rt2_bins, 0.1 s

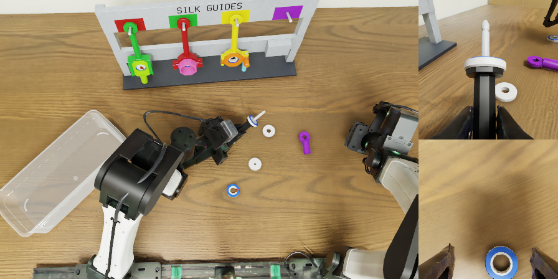R 337 -370 55, 57 -18 -80, -34 -94 -3, 57. L 350 -47 58, 48 -86 -20, -88 -48 -2, 15. Camera 43 39 904, 32 -1 -95, -2 -100 0

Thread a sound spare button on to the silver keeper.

0 128 128 128 128 128 128 99 128 128 128 128 128 128 255
